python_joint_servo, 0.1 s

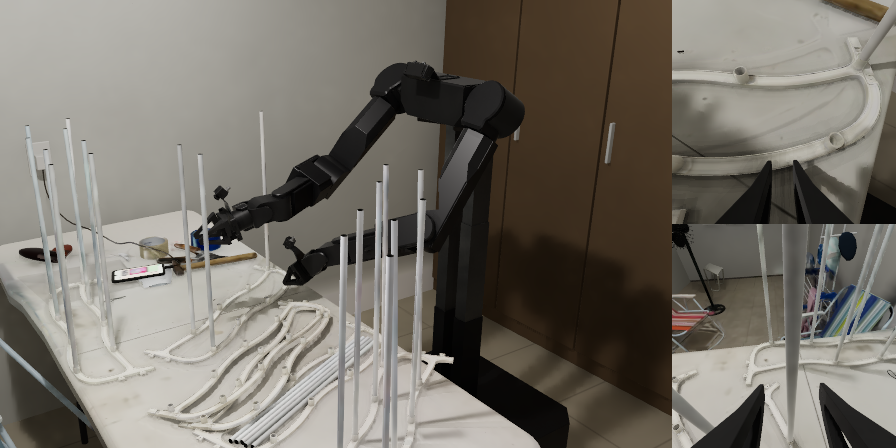R joints -51 -2 42 -44 -31 -36 14, 726 -88 275, 95 -12 -29, -13 -99 1, 42. L joints 32 4 -70 51 30 -4 -19, 419 -186 38, 37 -67 -64, -87 -50 1, 16. Camera 1376 1486 921, -53 -78 -34, -83 56 0
right.servo_j([-0.891, -0.041, 0.730, -0.762, -0.543, -0.635, 0.242])
right.gripper.move(0.042)
left.servo_j([0.560, 0.067, -1.227, 0.888, 0.519, -0.076, -0.340])
left.gripper.move(0.016)

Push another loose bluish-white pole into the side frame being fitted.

right.servo_j([-0.849, 0.010, 0.759, -0.954, -0.509, -0.674, 0.314])
left.servo_j([0.524, -0.028, -1.167, 1.083, 0.549, -0.014, -0.407])
